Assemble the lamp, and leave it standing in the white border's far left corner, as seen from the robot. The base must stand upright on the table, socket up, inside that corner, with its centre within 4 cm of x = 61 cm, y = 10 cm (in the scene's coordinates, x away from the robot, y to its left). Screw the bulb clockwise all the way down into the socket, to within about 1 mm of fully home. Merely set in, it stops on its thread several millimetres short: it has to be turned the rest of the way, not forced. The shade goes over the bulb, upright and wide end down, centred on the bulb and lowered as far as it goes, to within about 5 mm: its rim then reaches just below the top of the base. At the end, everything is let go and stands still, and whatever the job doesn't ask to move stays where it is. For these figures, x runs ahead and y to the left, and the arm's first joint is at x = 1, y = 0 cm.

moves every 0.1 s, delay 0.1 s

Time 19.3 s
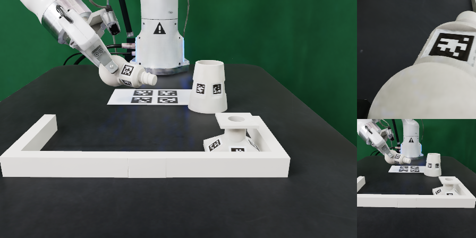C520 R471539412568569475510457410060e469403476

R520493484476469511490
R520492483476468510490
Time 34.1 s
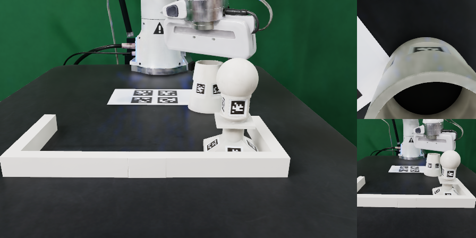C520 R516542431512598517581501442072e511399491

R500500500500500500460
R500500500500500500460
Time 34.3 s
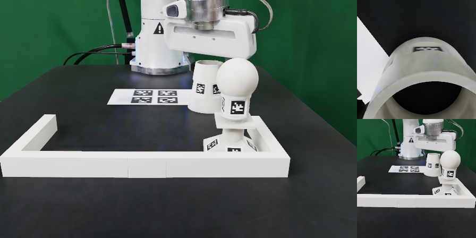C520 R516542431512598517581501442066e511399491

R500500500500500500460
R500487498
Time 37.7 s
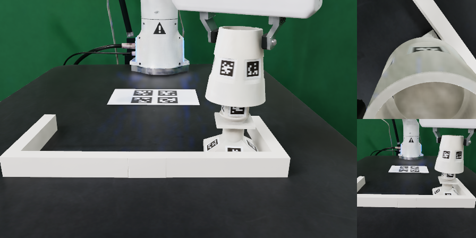C520 R520520371511598517581501441066e522417469

R500521498
R501515499
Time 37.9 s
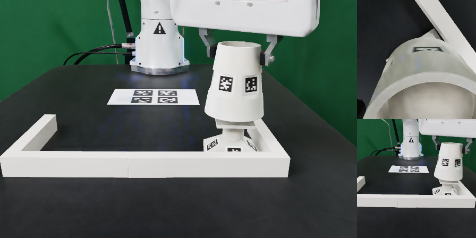C520 R520525371511598517581501441066e523419468

R501512499
R501509499500500500515
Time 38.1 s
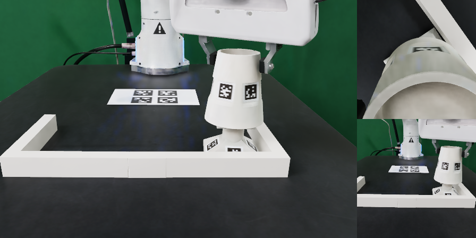C520 R520527371511598517581501442066e523420467

R501509499500500500515
R500504499500500500512
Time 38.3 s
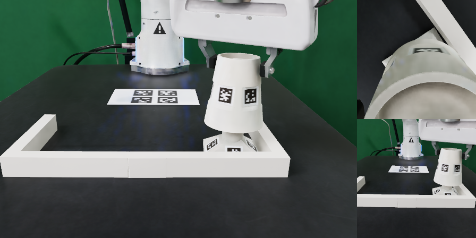C520 R520529371511598517581501441073e524421467

hold
hold
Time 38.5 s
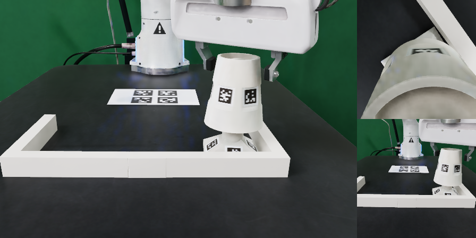C520 R520529370511598517581501441079e524421466

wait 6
R500489500
R500477500
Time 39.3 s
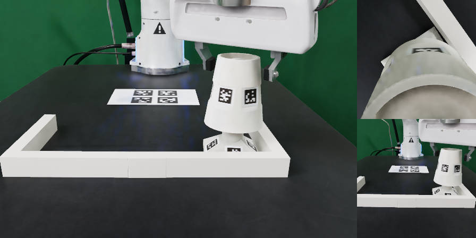C520 R520529370511598517581501441079e524421467

R500461501
R500455502
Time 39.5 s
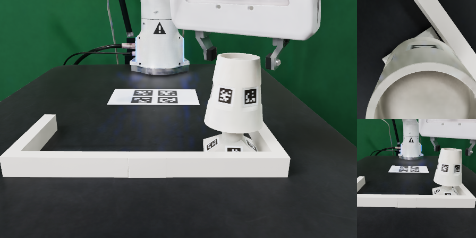C520 R520523370512598517581500442079e522419468

R500466502
R499480502
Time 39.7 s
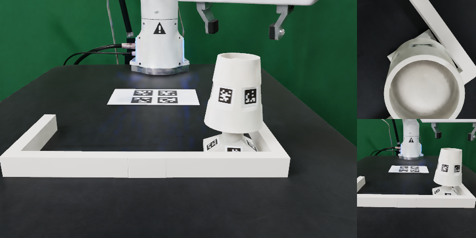C520 R520514370512598517581500442079e520415471

R499495501
R500498501
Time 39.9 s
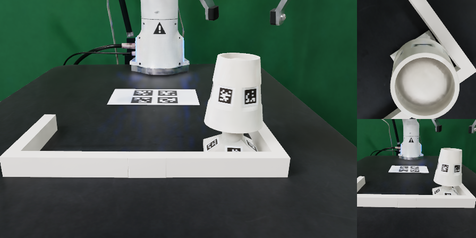C520 R520511370512598517581501442079e520414472

hold
hold
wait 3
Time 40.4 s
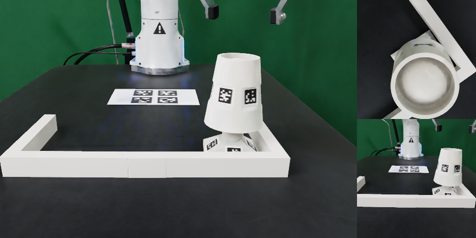C520 R520511370511598517581501441079e520414472

hold
hold
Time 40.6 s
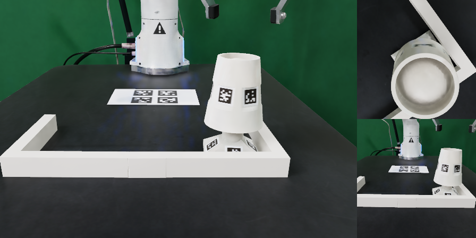C520 R520510370511598517581501441079e520414472

hold
hold
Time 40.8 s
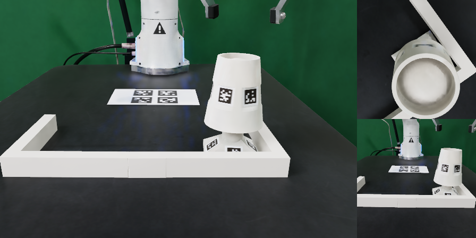C520 R520510370511598517581501441079e520414472

hold
hold
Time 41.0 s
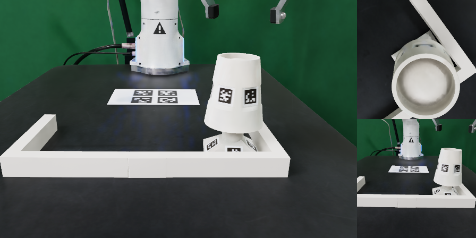C520 R520510370511598517581501441079e520413472

hold
hold
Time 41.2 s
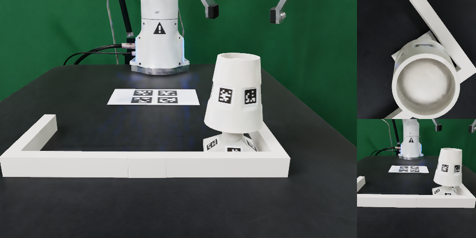C520 R520510370511598517581501441079e520413472

hold
hold
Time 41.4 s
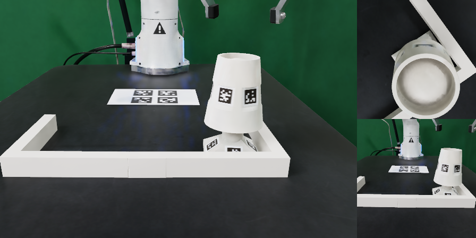C520 R520510370511598517581501441079e520413472

hold
hold
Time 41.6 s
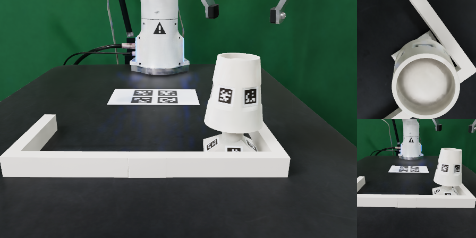C520 R520510370511598517581501441079e520413472

done
